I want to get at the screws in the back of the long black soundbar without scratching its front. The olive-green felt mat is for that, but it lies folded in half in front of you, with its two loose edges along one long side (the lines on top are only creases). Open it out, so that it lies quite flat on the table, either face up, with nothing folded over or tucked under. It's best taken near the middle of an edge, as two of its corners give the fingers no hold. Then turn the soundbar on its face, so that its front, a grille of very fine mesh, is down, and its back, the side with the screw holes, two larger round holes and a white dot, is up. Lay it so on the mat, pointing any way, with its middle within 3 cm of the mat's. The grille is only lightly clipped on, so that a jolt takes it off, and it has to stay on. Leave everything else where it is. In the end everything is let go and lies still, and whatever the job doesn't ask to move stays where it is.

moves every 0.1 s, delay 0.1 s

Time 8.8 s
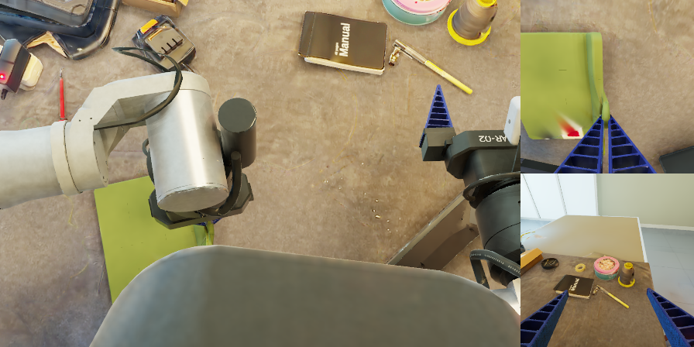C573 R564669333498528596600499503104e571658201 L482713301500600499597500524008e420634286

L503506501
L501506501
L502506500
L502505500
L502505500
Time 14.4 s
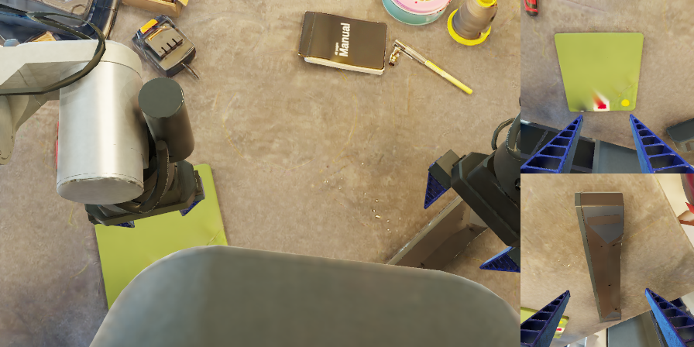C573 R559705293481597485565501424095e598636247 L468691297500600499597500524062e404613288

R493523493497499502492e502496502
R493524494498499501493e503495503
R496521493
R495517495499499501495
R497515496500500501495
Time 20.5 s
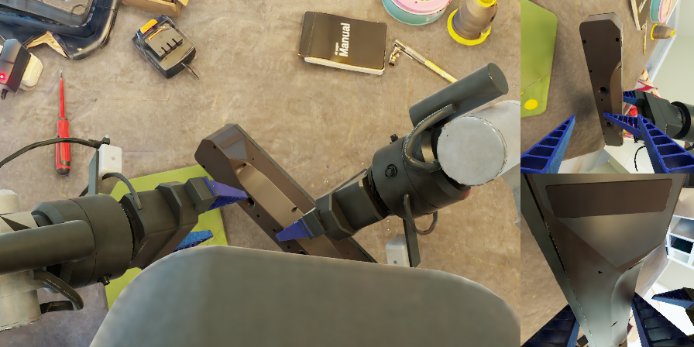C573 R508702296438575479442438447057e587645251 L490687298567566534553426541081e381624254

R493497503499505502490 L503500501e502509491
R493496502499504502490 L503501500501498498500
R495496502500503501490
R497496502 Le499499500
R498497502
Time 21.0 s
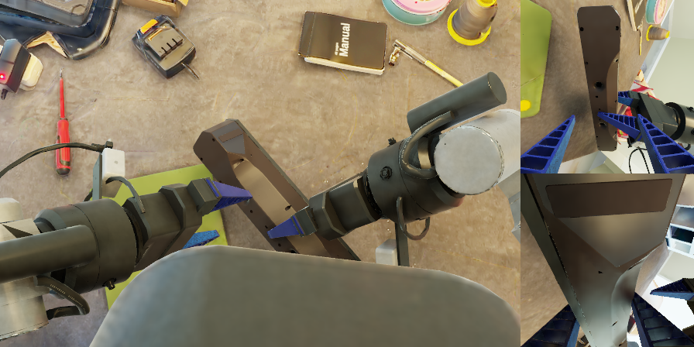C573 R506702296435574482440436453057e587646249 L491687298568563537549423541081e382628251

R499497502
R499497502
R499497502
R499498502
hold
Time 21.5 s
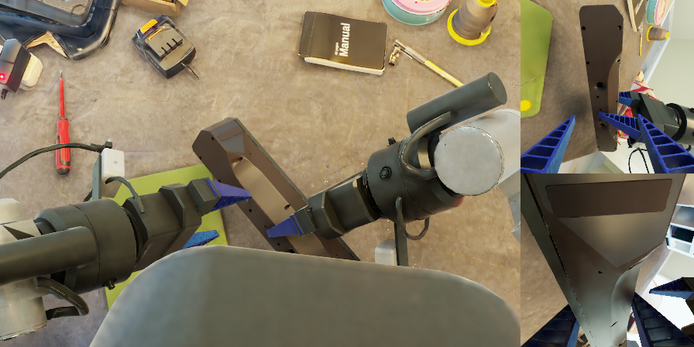C573 R506702297435574483440436452057e587646249 L491688298568564537549423541081e382628252

hold
L509510504501500498500
L518520509503500496500
L512516506
L509513505
L513513507501500499500
L513513507
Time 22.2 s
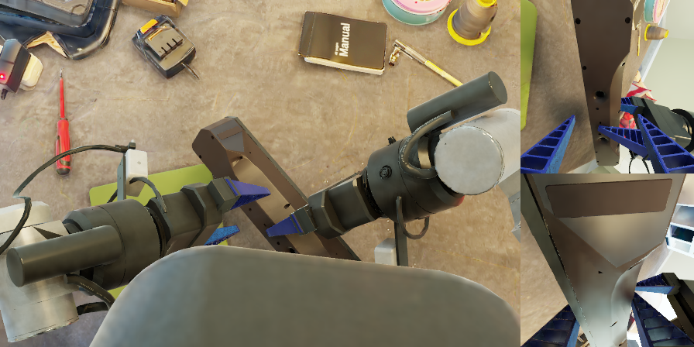C573 R505701297435574483440436452057e587646249 L498694301571559538546420539081e387636252

L510511506
L508508506
L506507505
L505506504501500500500e507508498
L504504502e505507497
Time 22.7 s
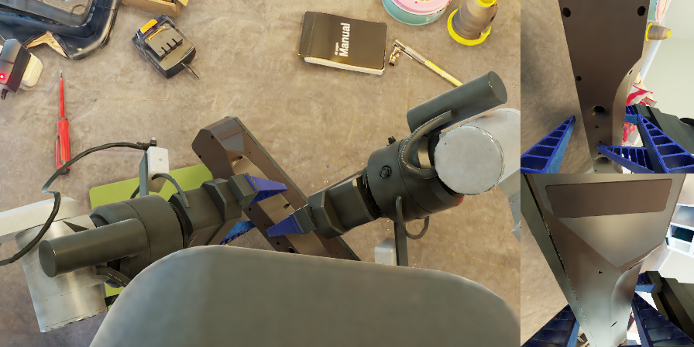C573 R505701297435574483440436452057e587646249 L503699304571558539546419537081e392641253

L502504502499499499491
L502504502499499500491
L504504502500500500495
L504504502
L503504502
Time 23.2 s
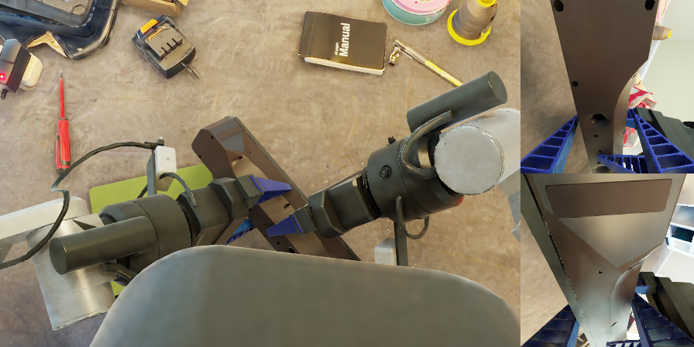C573 R505701297435574483440436452057e587646249 L505700305571558539545419538073e394643253

L502502501500500500476
L501500501500500500476
L500500501500500500486
hold
hold
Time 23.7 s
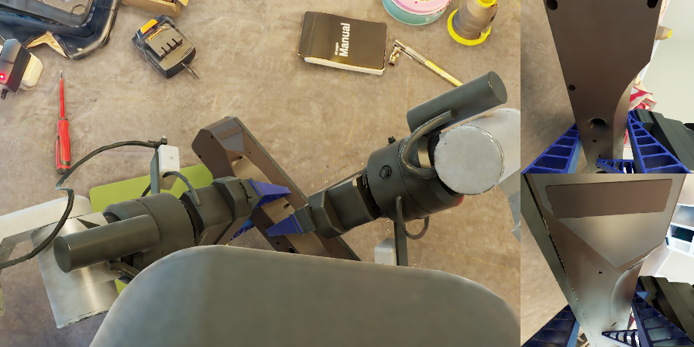C573 R505701297435574483440436452057e587646249 L506701306571558539545419538052e395644253

hold
L500501500500500500460
hold
hold
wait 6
R500500499500500500538 L500500499
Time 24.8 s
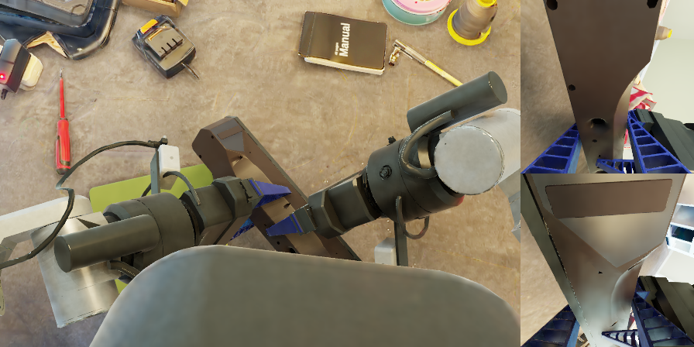C573 R505701297435574483440436452057e587646249 L506701306571558539545419538052e395644253

R500499500500500500538 L499501499
R504496501500500500531 L498503498
R508494502500500500512 L499502498
R513489503 L496503497499501501490
R515484503 L493504496
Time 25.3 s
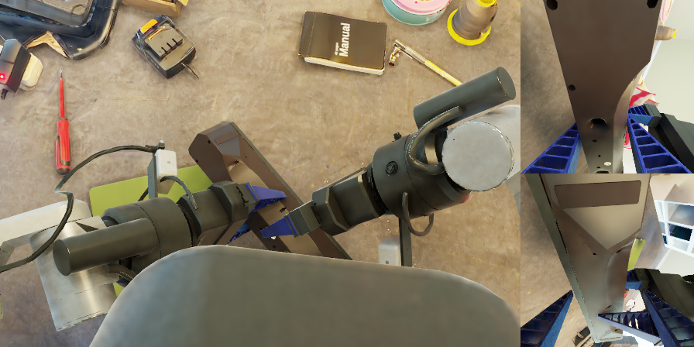C573 R507698298434573483441435453092e588645249 L504704304571559539546420538052e394643253

R519479505 L487503497498503504490
R522476506 L482502495496504507490
R524474507 L476498498496506510490
R523474507 L475495497494507511490
R516483505 L483495500497505508490
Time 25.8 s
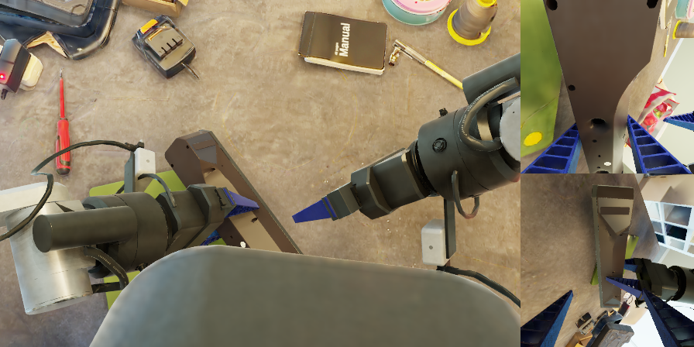C573 R517686300434573483441435452092e594639250 L493707302564571529559431541052e389634259

R507494502 L482495499497506508490e495480513
R502501499 L472498495493508512490
R502502499 L480497502497505508490
R502502498 L483498502497504508490
R502502498 L474501496493507512490
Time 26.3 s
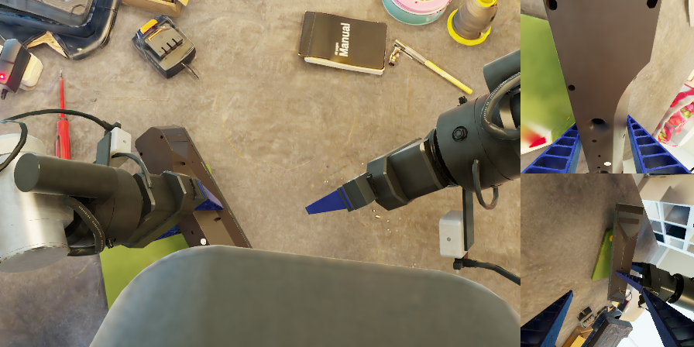C573 R519683301434573483441435452092e596637251 L481707301552584517575446539052e387622268

R502502499 L470501501493508514490
R502502499 L474502501493507514490
L479504500493508514490
L483504501493508514490e516505517
L488506502493507513490e520509518
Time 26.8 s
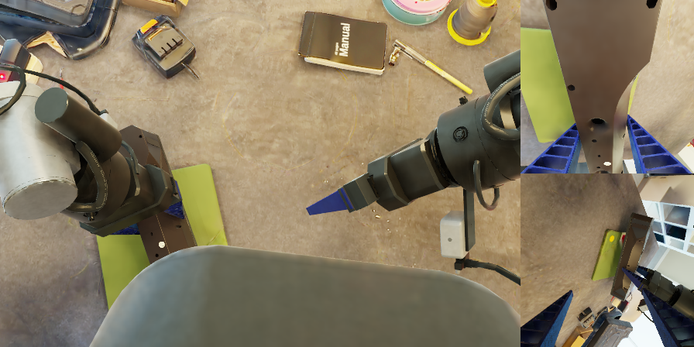C573 R519683301434573483441435452092e596637250 L466710300528596498591474532052e392617276

L493507502493507512490
L496510502495506510490
L498512502497504508490
L499509501498502505490
L501507502
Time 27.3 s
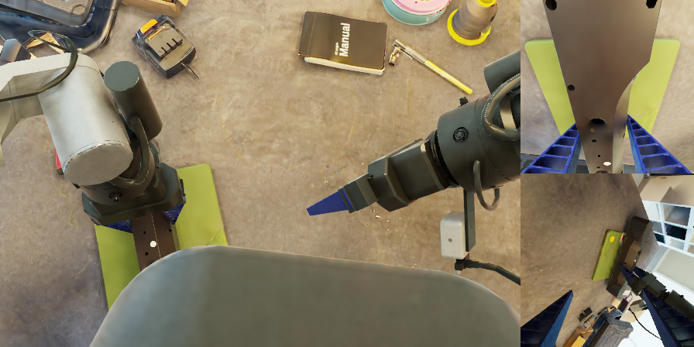C573 R519683301434573483441435452092e596637250 L463715300509599487597494524052e402622283

L501507502
L501506500
L501505499
L501504500499501500490
L501504500
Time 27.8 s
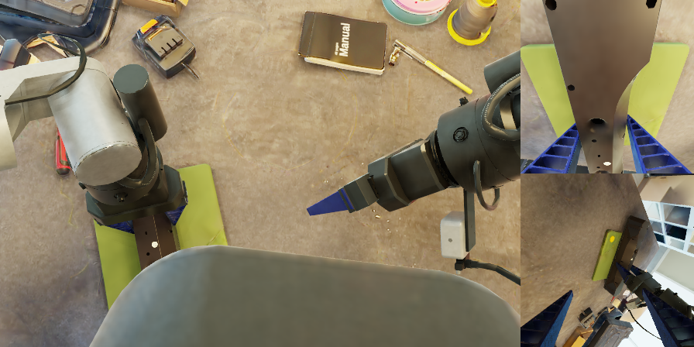C573 R519683301434573483441435452092e596637250 L462719300508599487597496524052e404623284

L501504500
L501504500
L502504500
L501503499
L501502499
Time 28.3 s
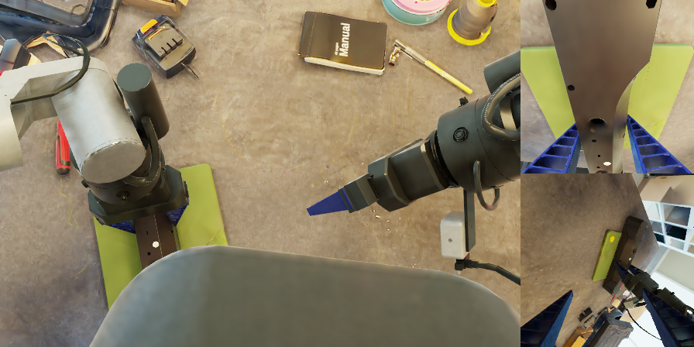C573 R519683301434573483441435452092e596637250 L462720301507599486597496523052e405624284

L501502499
L501502499
L501502499
L501502499
L501501499
hold
L501502499501500500532
L501502499501500500532
L501501499500500500525
L502499499500500500507
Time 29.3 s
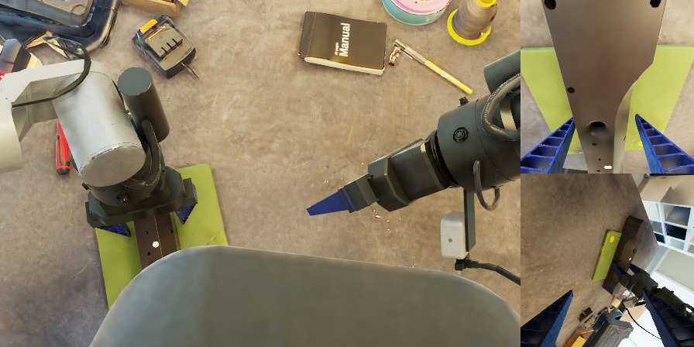C573 R519683301434573483441435452092e596637250 L462721301507599487597496523079e405625284

hold
hold
hold
L500498501
L499496501
L499487502
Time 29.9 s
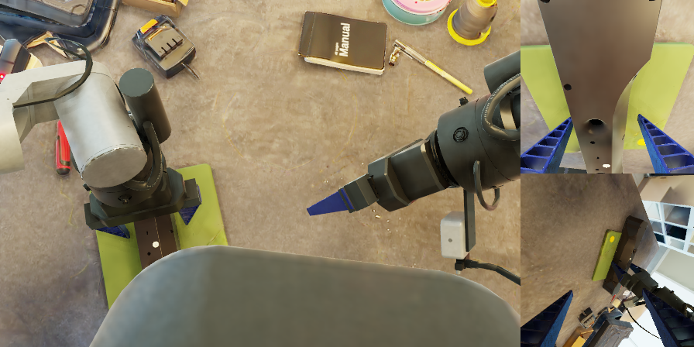C573 R519683301434573483441435452092e596637250 L463721300507599487597496523082e405624284

L500479503
L500469506
L499462507
L498456511499500500500
L498453512497500500500
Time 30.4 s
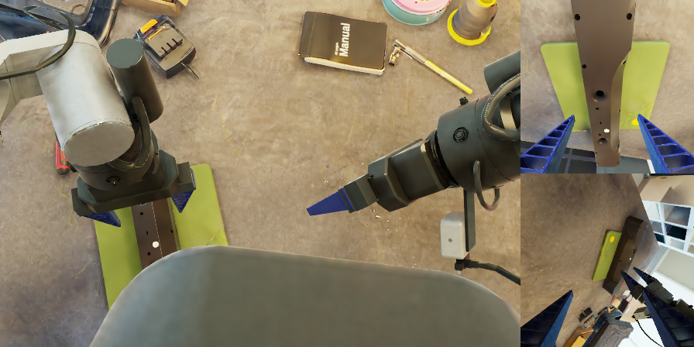C573 R519683301434573483441435452092e596637250 L462706302507599486597497524082e403618286

L498452515497501501500
L497453515497501502500e505485508
L498472510e503494504
L501492504
hold
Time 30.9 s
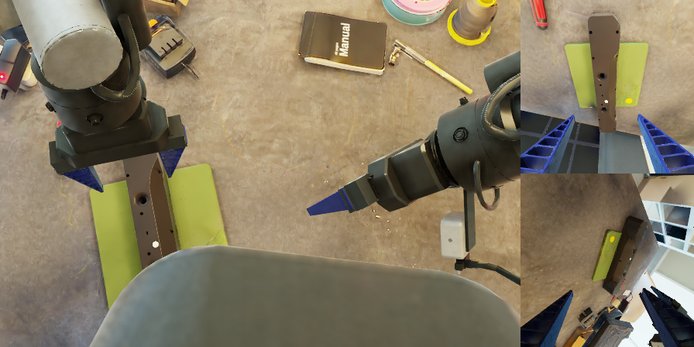C573 R519683301434573483441435452092e596637250 L461687308505598481597500523082e404610289

hold
hold
hold
hold
hold
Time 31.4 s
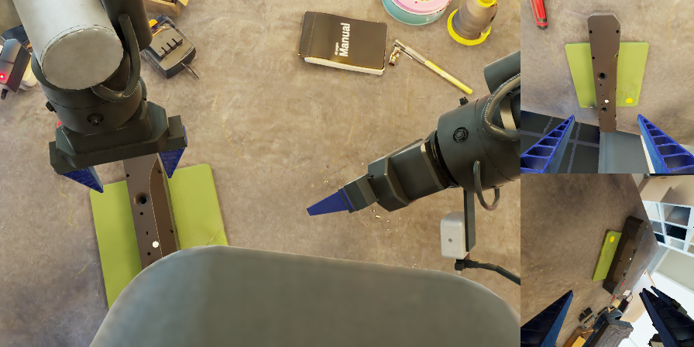C573 R519683301434573483441435452092e596637250 L461687307505598481597500523082e404610289

hold
hold
hold
hold
hold
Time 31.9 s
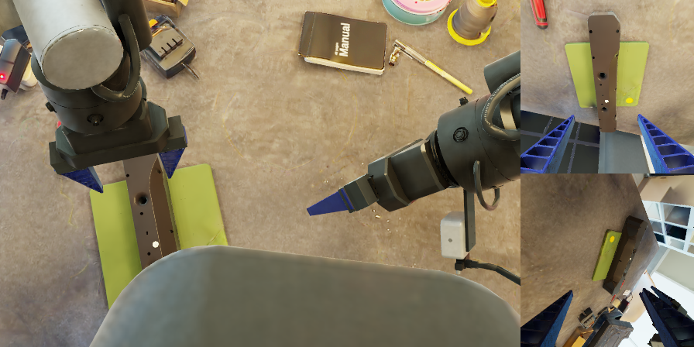C573 R519683301434573483441435452092e596637250 L461687307505598481597500523082e404610289

hold
hold
hold
hold
hold
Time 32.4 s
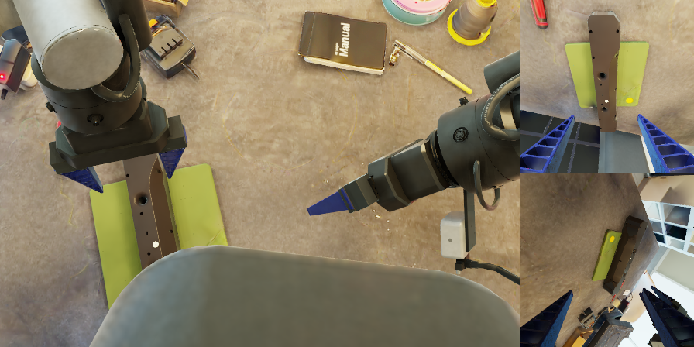C573 R519683301434573483441435452092e596637250 L461687307505598481597500523082e404610289

done
